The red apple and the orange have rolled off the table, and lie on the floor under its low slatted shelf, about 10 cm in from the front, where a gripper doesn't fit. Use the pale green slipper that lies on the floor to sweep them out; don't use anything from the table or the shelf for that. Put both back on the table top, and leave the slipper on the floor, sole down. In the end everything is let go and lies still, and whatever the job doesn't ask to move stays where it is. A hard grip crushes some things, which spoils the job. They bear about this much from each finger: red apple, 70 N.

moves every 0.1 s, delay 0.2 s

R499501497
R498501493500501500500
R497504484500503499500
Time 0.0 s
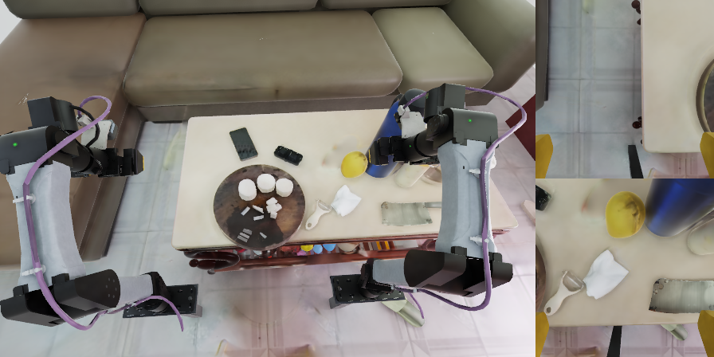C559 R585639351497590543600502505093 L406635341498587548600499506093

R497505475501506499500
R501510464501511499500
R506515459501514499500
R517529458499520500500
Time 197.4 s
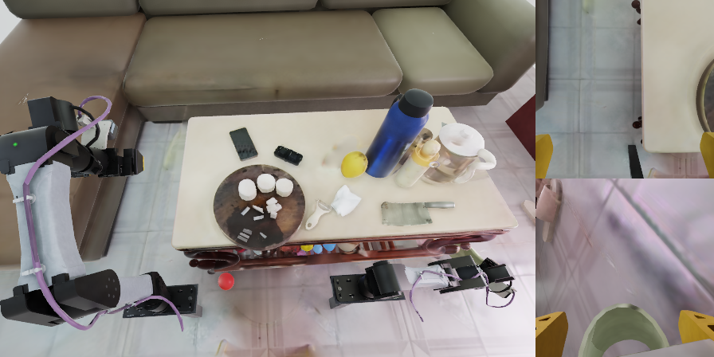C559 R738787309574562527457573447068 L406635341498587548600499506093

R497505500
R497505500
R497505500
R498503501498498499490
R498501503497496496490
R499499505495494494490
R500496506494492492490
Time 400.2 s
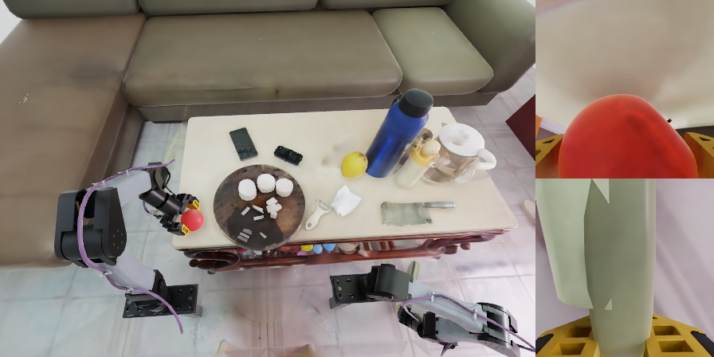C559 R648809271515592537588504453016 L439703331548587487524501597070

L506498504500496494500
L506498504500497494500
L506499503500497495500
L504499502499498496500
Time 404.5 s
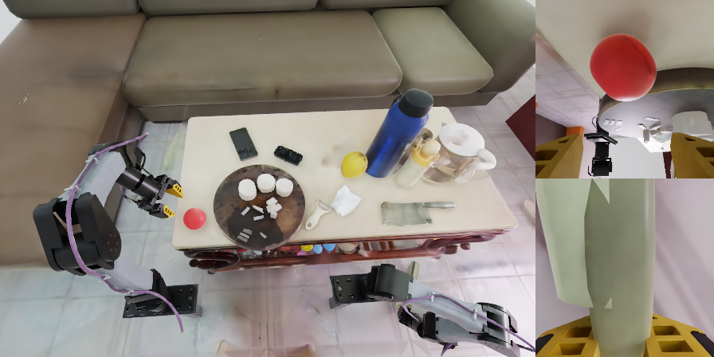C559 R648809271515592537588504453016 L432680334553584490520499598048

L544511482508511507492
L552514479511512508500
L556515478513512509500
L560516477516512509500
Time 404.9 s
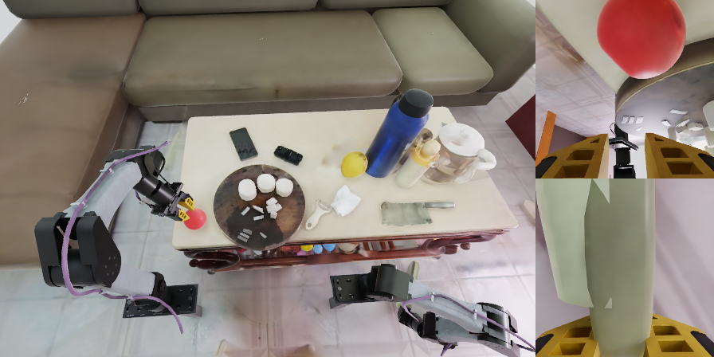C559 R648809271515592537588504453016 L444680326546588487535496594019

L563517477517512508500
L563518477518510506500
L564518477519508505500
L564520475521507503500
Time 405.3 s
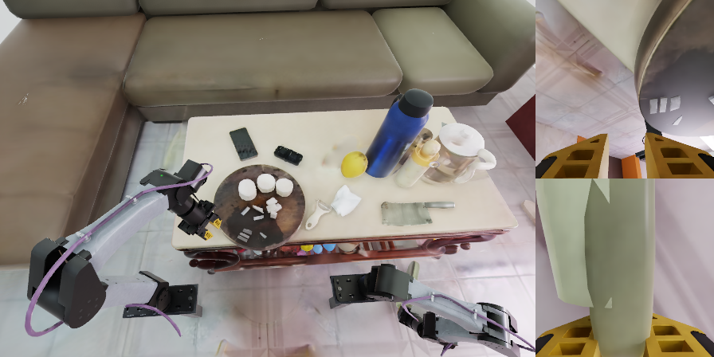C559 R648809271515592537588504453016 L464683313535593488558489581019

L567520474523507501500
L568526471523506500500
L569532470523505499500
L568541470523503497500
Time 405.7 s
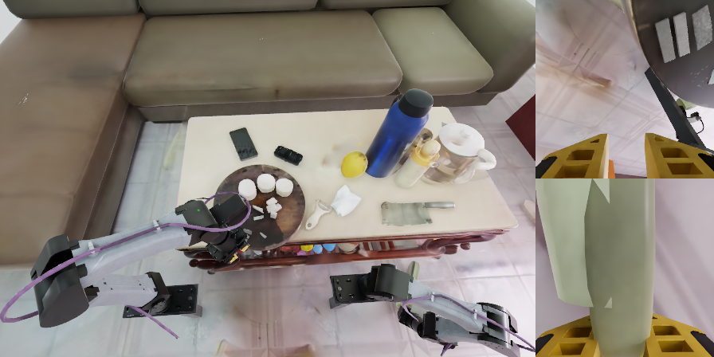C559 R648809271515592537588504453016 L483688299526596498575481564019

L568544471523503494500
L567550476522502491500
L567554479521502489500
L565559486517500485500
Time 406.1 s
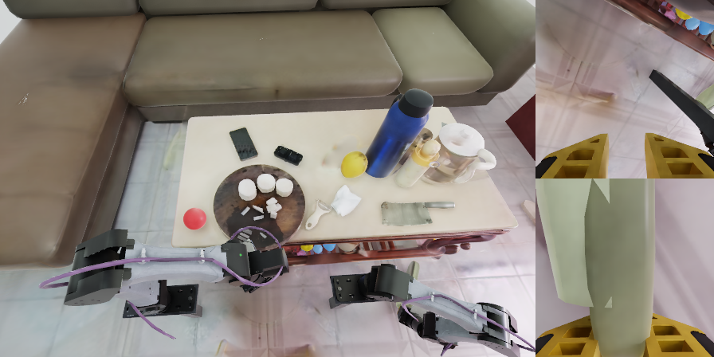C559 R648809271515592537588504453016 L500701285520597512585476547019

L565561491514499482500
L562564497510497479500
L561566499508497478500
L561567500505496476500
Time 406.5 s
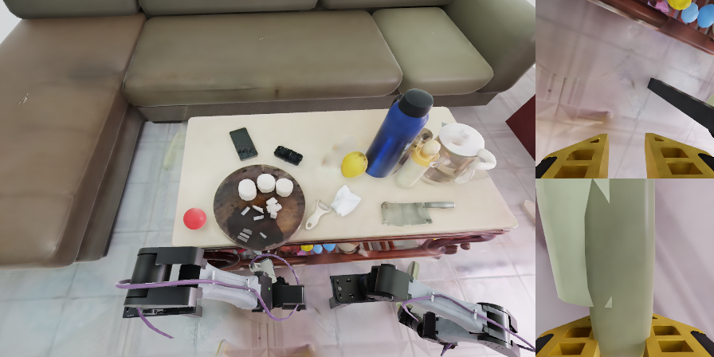C559 R648809271515592537588504453016 L512724280522594526587470538019

L563565499503496475500
L564563500500496474500
L563563502499496473500
L559563505497496473500
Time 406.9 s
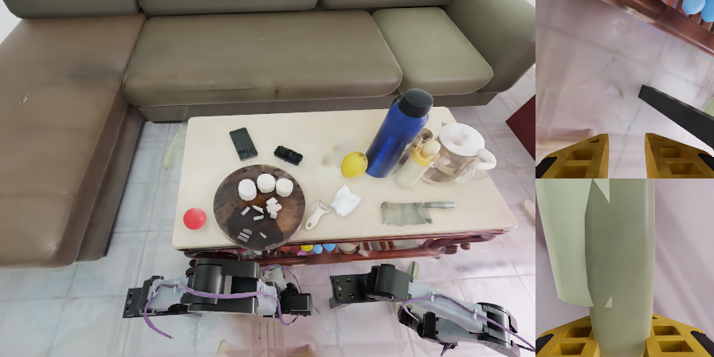C559 R648809271515592537588504453016 L523749281530590530584460537019

L555564508496497473500
L549561511494498474500
L546559510493499474500
L541553507492502475500
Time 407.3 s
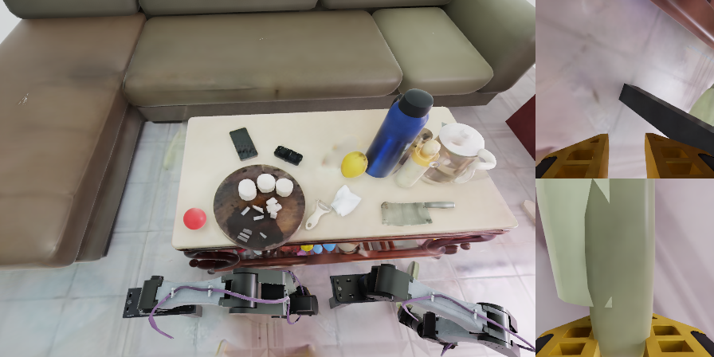C559 R648809271515592537588504453016 L537772283545584530574446540019

L537549505492503476500
L530542504493505478500
L524537503494505479500
L518531501495506481500
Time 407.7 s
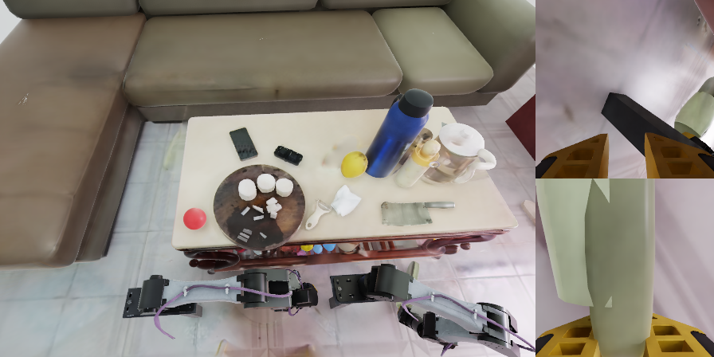C559 R648809271515592537588504453016 L547789288557578527564437544019

L514528500495506483500
L510522499496505485500
L507518499496505486500
L504511497497504488500
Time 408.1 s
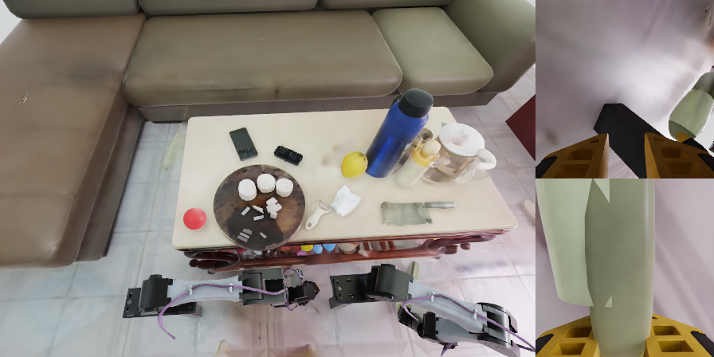C559 R648809271515592537588504453016 L554802291569570521556431546019

L501507496498504489500
L499503495499503491500
L500501495499503491500
L499500496500503492500
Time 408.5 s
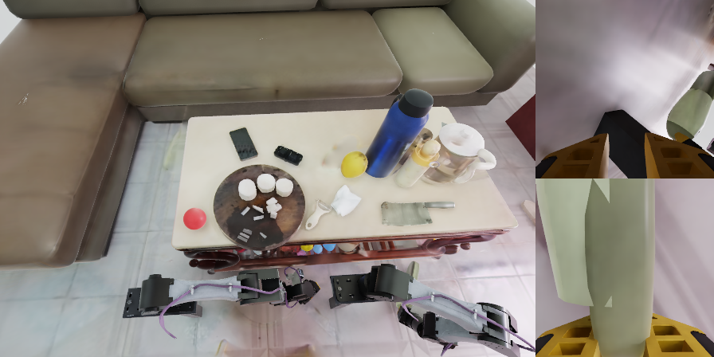C559 R648809271515592537588504453016 L555806292572567519553429547019

L498501496500502492500
L497502496500502492500
L497502496500502492500
L497501496500502493500
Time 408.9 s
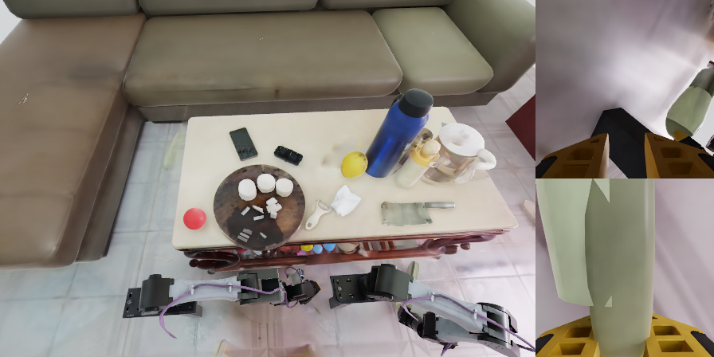C559 R648809271515592537588504453016 L556806292573566519552429547019

L501496498500501494500
L507490499500501494500
L509488500500501494500
L507491500500500496500
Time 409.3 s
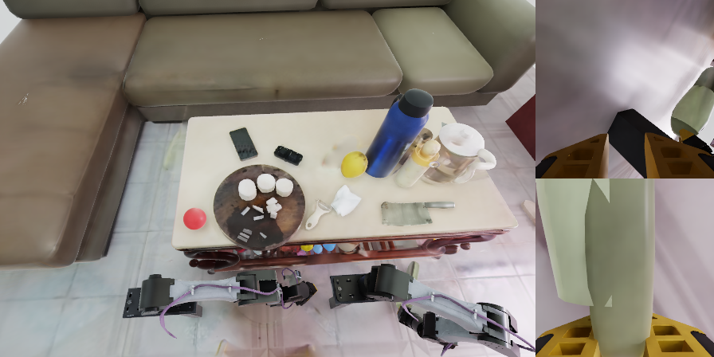C559 R648809271515592537588504453016 L553810291574565517552428547019

L504495501
L502497501
hold
hold
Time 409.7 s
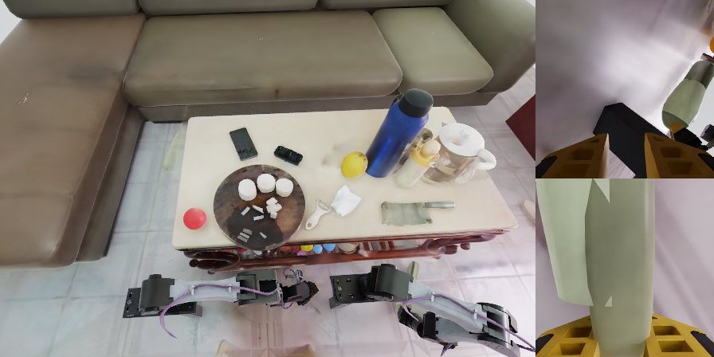C559 R648809271515592537588504453016 L555807291578561517548425546019

hold
R502500503
R503501506
R508502513500499499490
R512503519500498499490
R515504526
R516505527 L501499500
R514505527 L502498500
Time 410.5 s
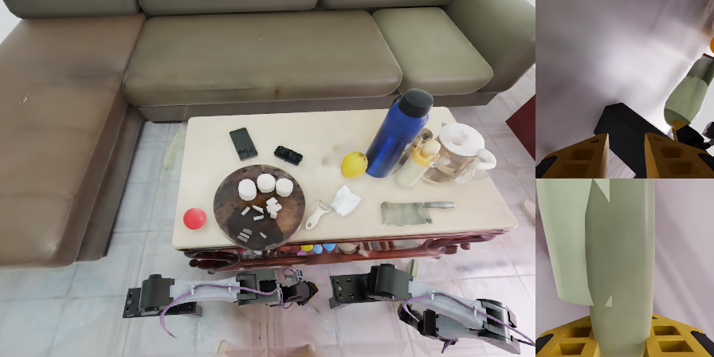C559 R649809274514592537589505455016 L555807291577561517549426546019

R512505526 L502498500
R514504525500504498490 L502498500
R517504524500505498490 L502498500
R520503522499506498490 L502498500
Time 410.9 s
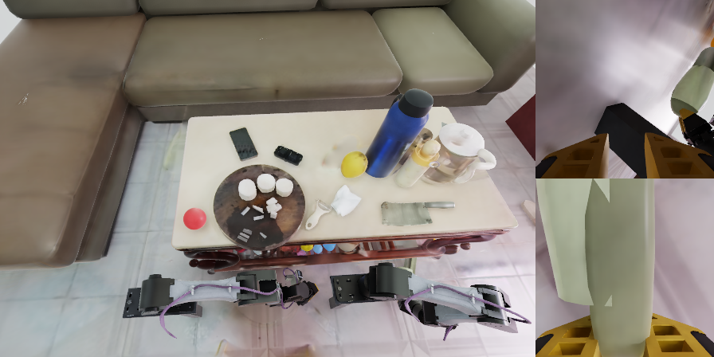C559 R651809283512592538590506457016 L555807291577561517549426546019

R523503521498506497490 L502498500
R521502517498507497490 L502498500
R519501514498508497490 L502498500
R514501509498508497490 L502498500
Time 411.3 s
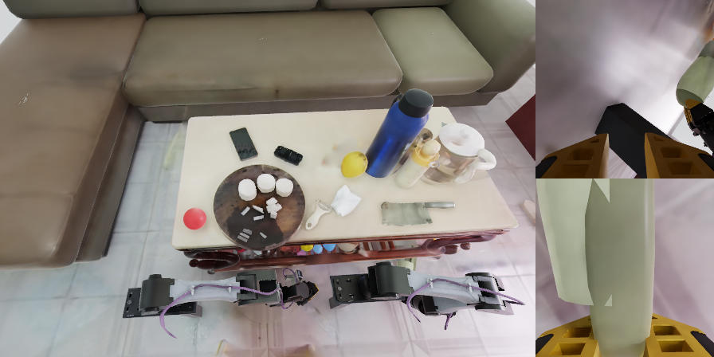C559 R655810291512592537589506454016 L555807291577561517549426546019

R512501508499508497490
R511501507499507496490
R510501506499506496490 L499502500
R508501506498506496490 L498502500
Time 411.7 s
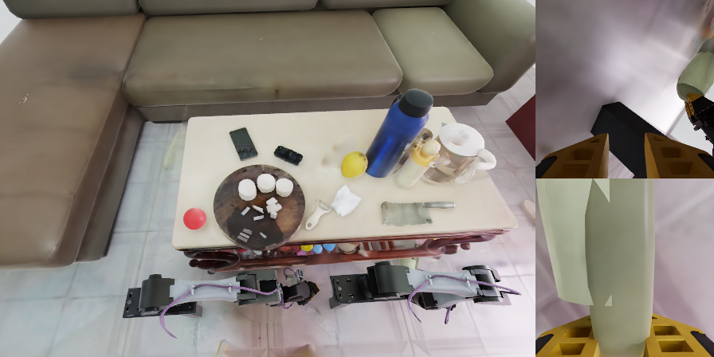C559 R657810294514592536586507449016 L555806291578561517548425546019

R506502506498505497490 L498502500
R505502507499505497490 L499502500
R504502507499505497490
R502502507499505497490
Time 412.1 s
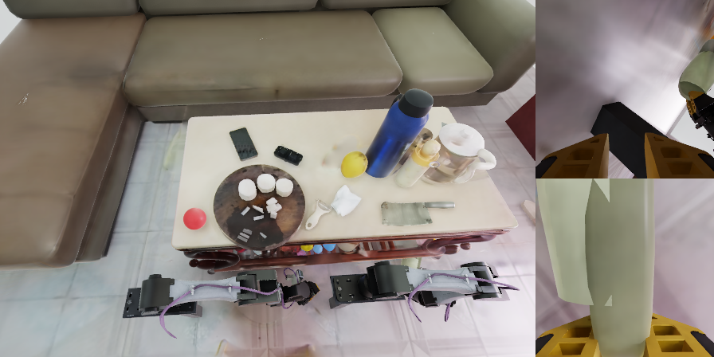C559 R658810296516592534583506445016 L555806291578561517548426546019

R503502507499505497490
R504502508499505497490
R506502508499505497490
R506502507498504497490
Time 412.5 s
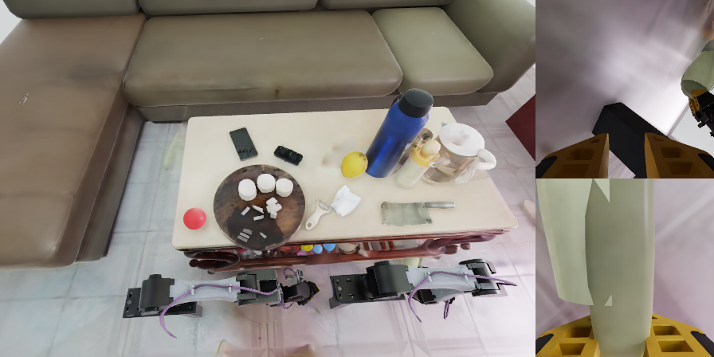C559 R659810298518592534581506442016 L555807291577561517549426546019

R506502507498503497490
R504502504499503497490
R503502502499502497490
R503502501499501497490
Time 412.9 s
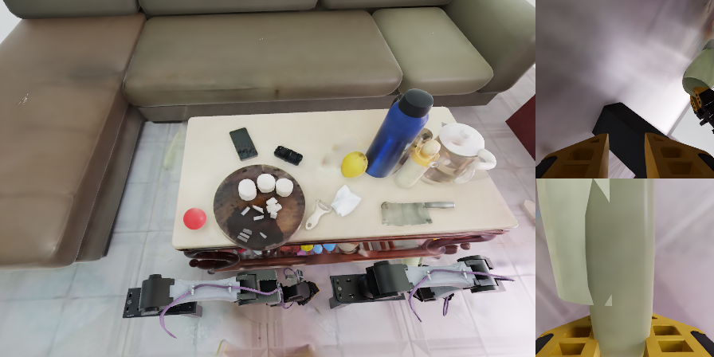C559 R659810300518593533579506439016 L555807291577561517549426546019

R503502501499501496490
R503502501498501496490
R503502501498501496490
R503502500499501497490
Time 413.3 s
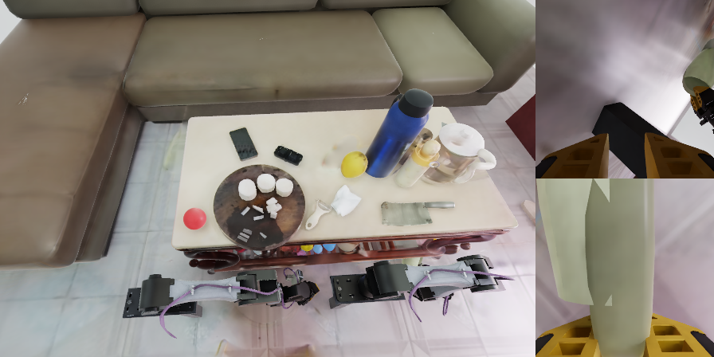C559 R659810300518593533579507439016 L555807291577561517549426546019

R503501500
R502500499 L498501500
R502500499 L498501500
R502500499 L498502500
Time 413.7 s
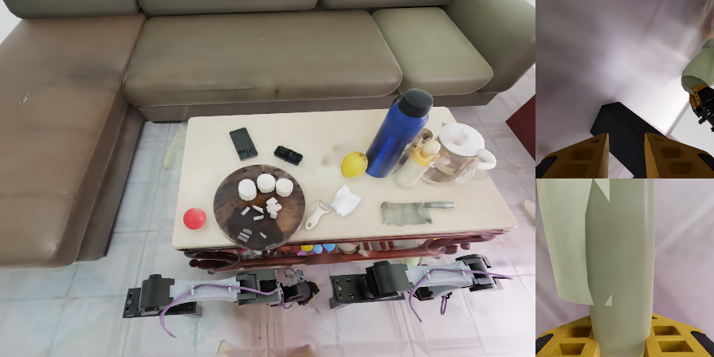C559 R659811301520592533579504438016 L556806291578561517548426546019

R502500499 L498501500
R502500499 L498501500
L498501500
L498501499
L498502499
L498501500
L498501499
R499499499 L498501499
R497499499500501499490 L498502499
R493499498500503499490 L498501499
R489499498501504499490 L499501499
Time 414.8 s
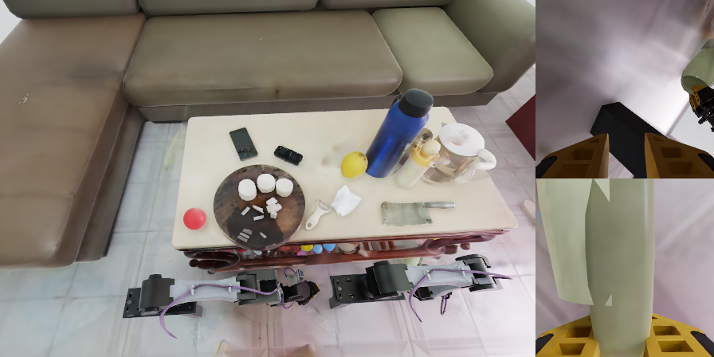C559 R659811301521592532579504438016 L556806291577561517548426546019

R487499499501505499490
R487499499502506498490
R487499501502507498490
R487499503502508499490
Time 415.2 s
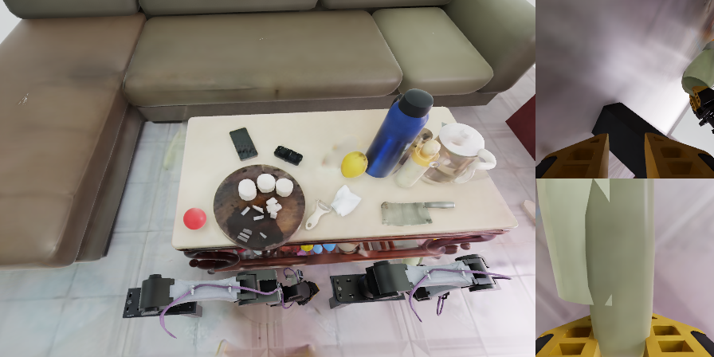C559 R657810300524592531577502436016 L555807291577561517549426546019

R489499505501508499490
R490498506501508499490
R491498506501508499490
R491498507501509499490
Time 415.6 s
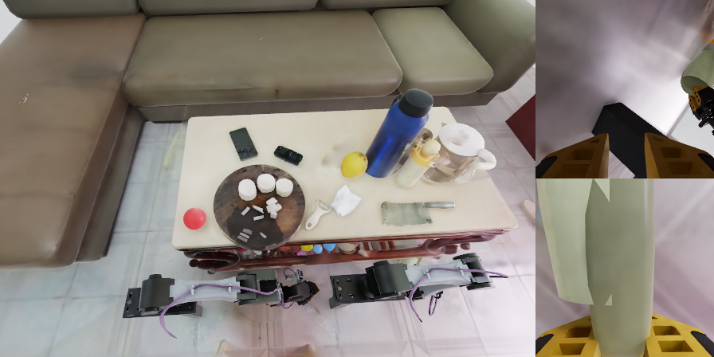C559 R653811300526592531573502431016 L555807291577561517549426546019

R494499506501508500490
R496499505501506500490
R500498504501504500490
R503498503501503500490
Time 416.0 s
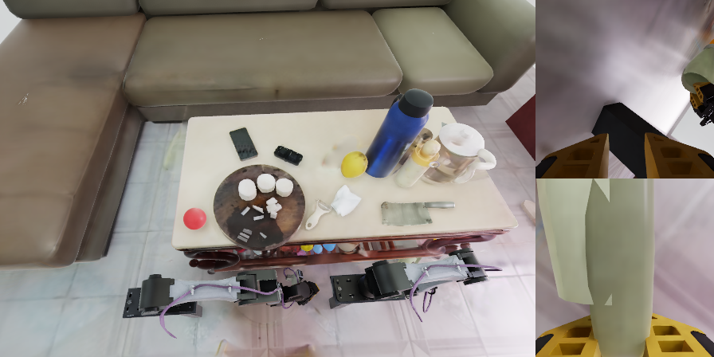C559 R651811303529591528567502426016 L555807291577561517549426546019

R506498504
R510498506
R511499507
R513499508
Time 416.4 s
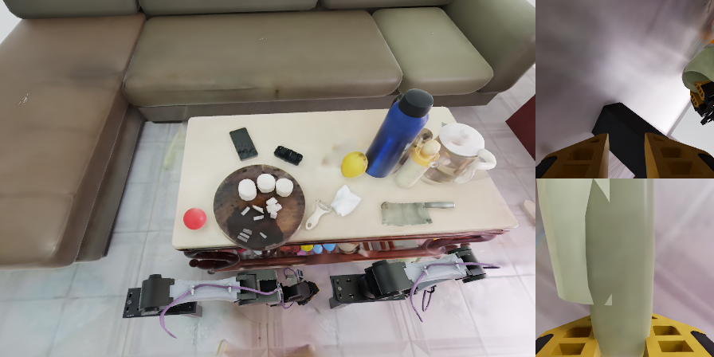C559 R650811304529591528566502425016 L555807291577561517549426546019

R514499508
R513499507
R512499506
R512498506
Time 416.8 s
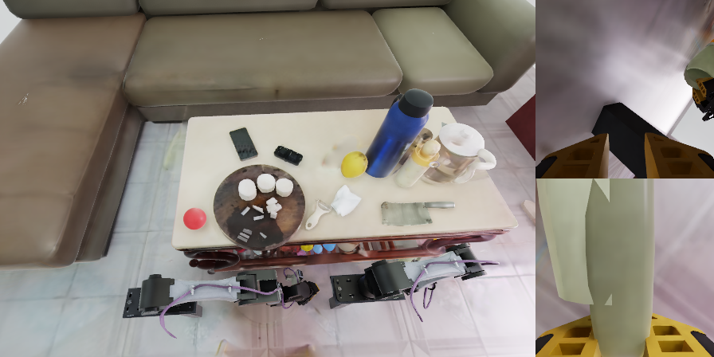C559 R653811306530591529566502425016 L555807291577561517549426546019

R510498505
R508497503
R507497502
R507497502
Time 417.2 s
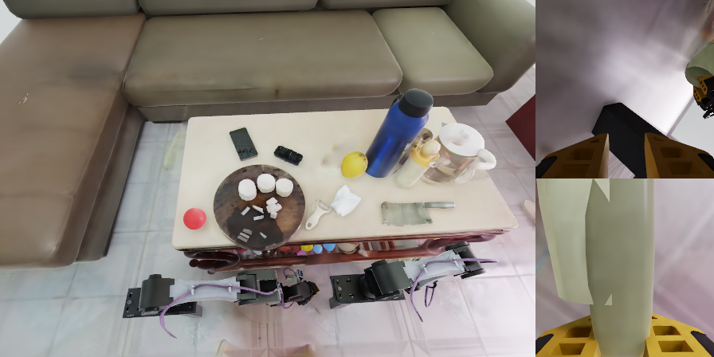C559 R654811308530591529565503424016 L555807291577561517549426546019

R507497502
R507497502
R507497502
R506497502
R507497502
R506497501
R507497501
R507497502
R506497502
R505496500
R503495499
R502493497
R501492494
R502492491499500501490
R506491490
R509492489
R510492488
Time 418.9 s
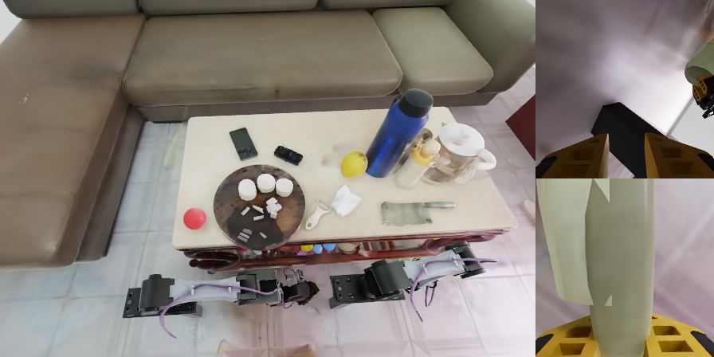C559 R654811308529591529565503424016 L555807291577561517548426546019

R509492490
R506493491
R507493492
R507493492
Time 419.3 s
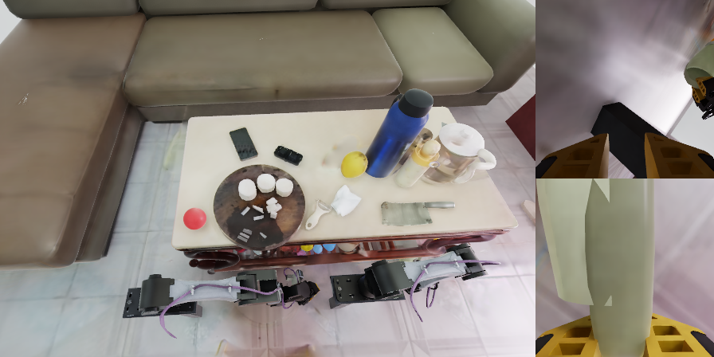C559 R654811307528591529566503425016 L555807291577561517548426546019

R507493492
R507493492
R506493493
R507494495
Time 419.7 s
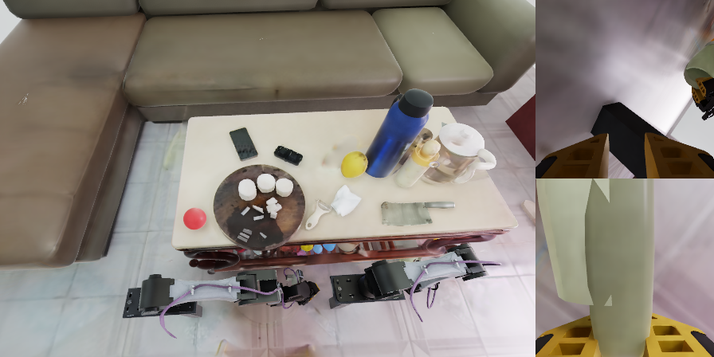C559 R654811306528591529567504425016 L555807291577561517548426546019

R508495496500503498490
R509496497500503497490
R509496497500503497490
R509497497500503497490
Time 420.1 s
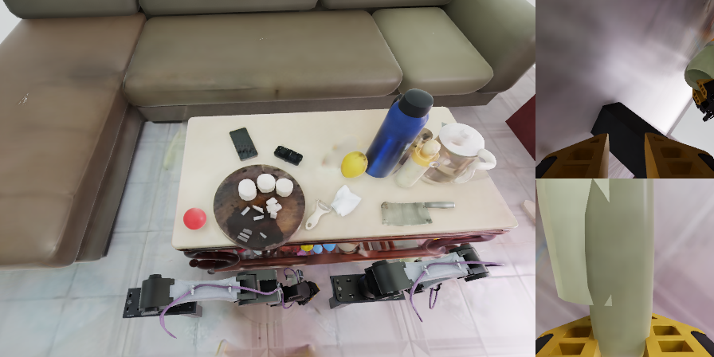C559 R654810306526592529567505426016 L555807291577561517548426546019

R508497498500503497490
R507498498500503498490
R507498498499503498490
R507498498499503498490
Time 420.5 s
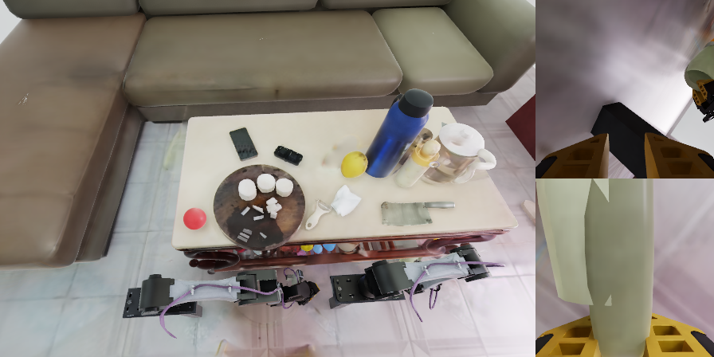C559 R654810305526592529567505426016 L555807291577561517548426546019

R506498498500503498490
R506498498499503498490
R506498498499502498490
R506498498499502498490
R506499498499502498490
R506499498
R506499498
R506499498
R506499499
R504499500500502497490
R503500500500502497490
R500501503501502496490
R498502505502503495490
R495503507503503495490
R494504508503504494490
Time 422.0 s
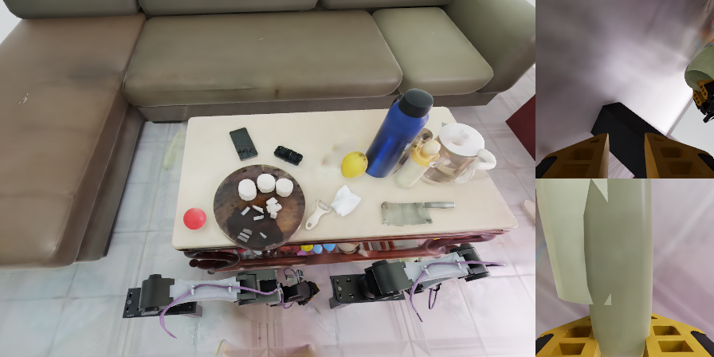C559 R654810305527592529566504425016 L555807291577561517548426546019

R492505510503504494490
R491506511503505494490
R490506512503505496490
R489506512502505497490
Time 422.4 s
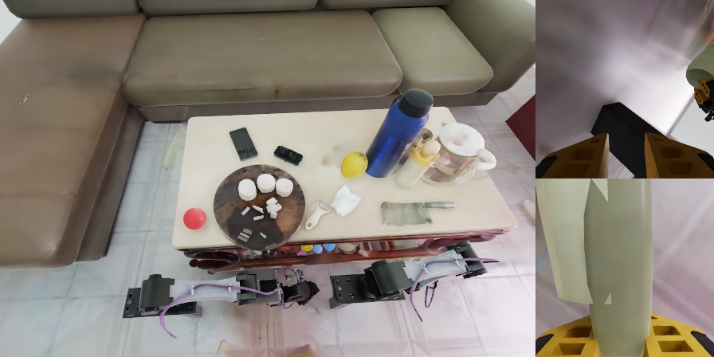C559 R653809307530591528563503422016 L555807291577561517548426546019

R490506510502505497490
R489507508502504498490
R492508506501502498490
R495508505
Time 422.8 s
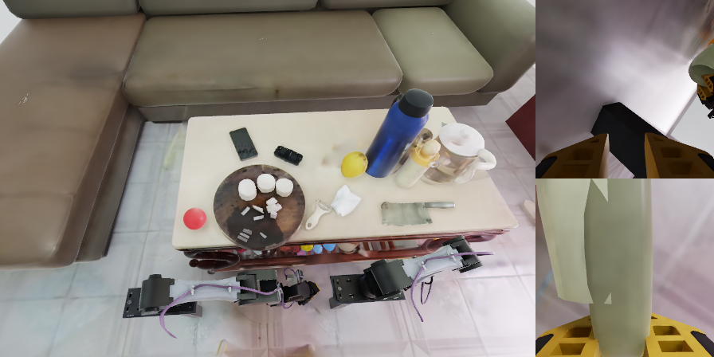C559 R652809310534590527558503419016 L555807291577561517548426546019

R499508505
R503509506
R507509508
R509509509
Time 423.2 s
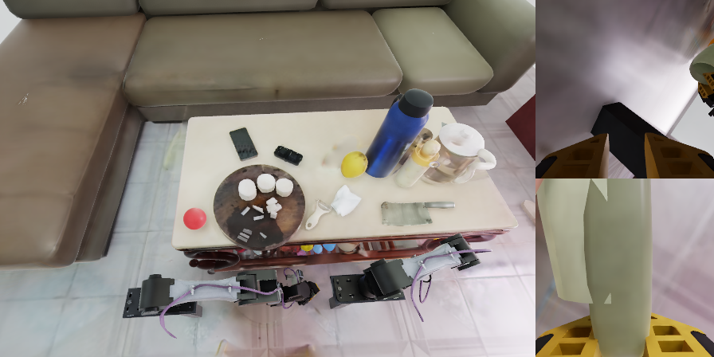C559 R652809311534590527556503417016 L555807291577561517548426546019

R507509508
R505509506
R502509504
R500509503
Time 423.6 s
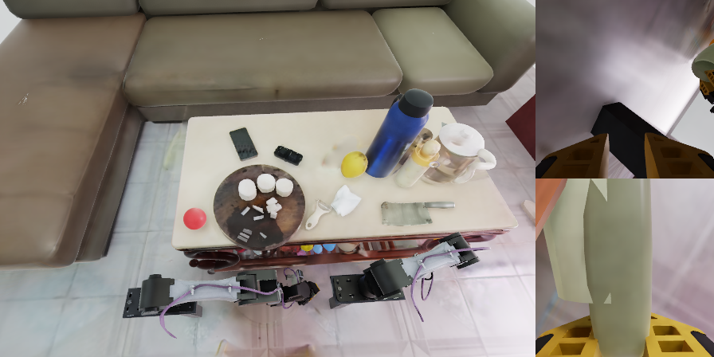C559 R655809313536589527556503417016 L555807291577561517548426546019

R499509502
R498509502
R498509501
R498509501
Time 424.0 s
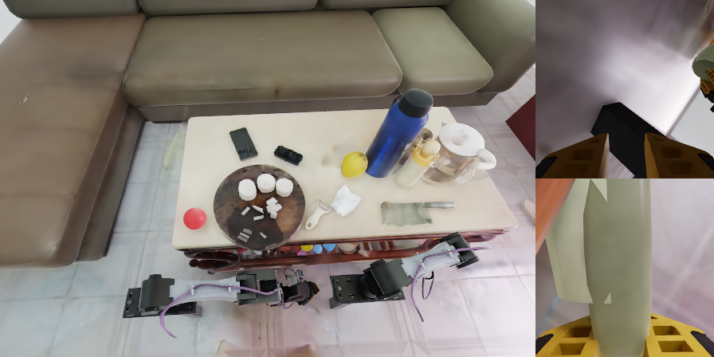C559 R656809314536589528556503417016 L555807291577561517548426546019

R497509501
R496508500
R494508500
R494508500
R494508499
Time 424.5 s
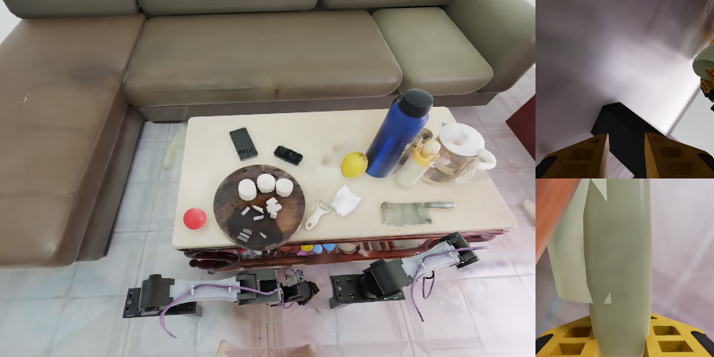C559 R657809315536589528556503417016 L555807291577561517548426546019

R492507498
R491506498
R491505498
R491504498
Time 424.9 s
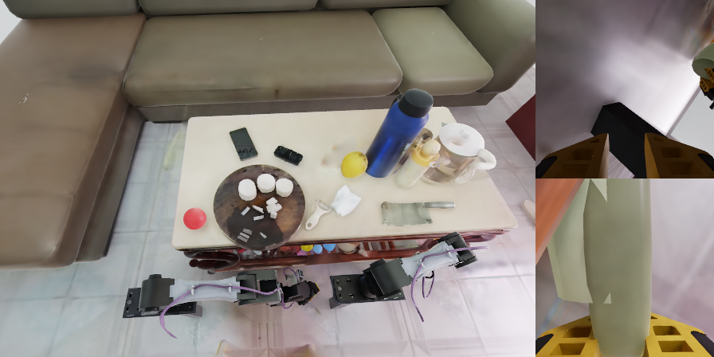C559 R658810315537588528556502417016 L555807291577561517548426546019

R491504498499499503490
R491504498499499503490
R493504499499499503490
R495504500499499503490
R498504502499499503490
R501503504498499504490
R504503505499499504490
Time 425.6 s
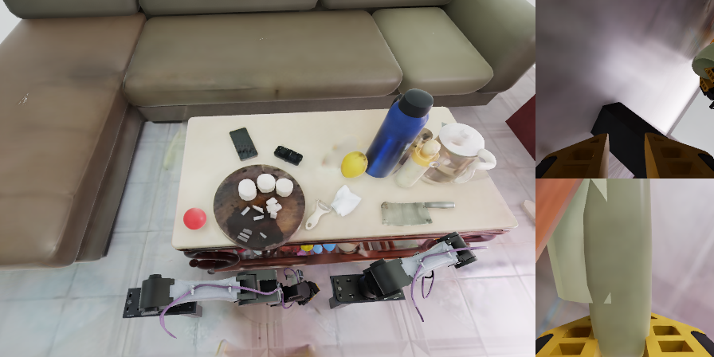C559 R658810315538588528556502417016 L555807291577561517548426546019

R506502506500498504490
R507501505501498504490
R507501505501497504490
R505500504501498504490
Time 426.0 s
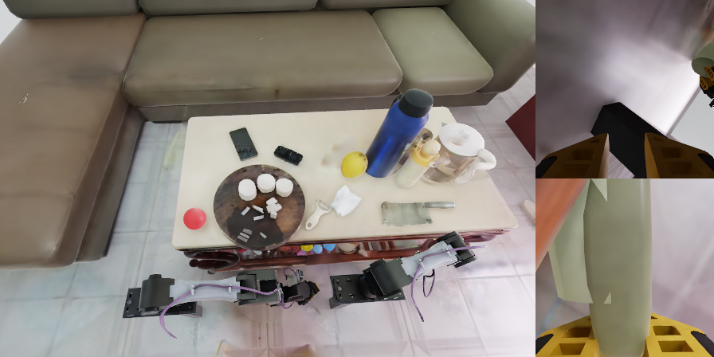C559 R659811316537589527557501418016 L555807291577561517548426546019

R503499504502498504490
R501499503502498503490
R501499503502498503490
R501499503502498503490
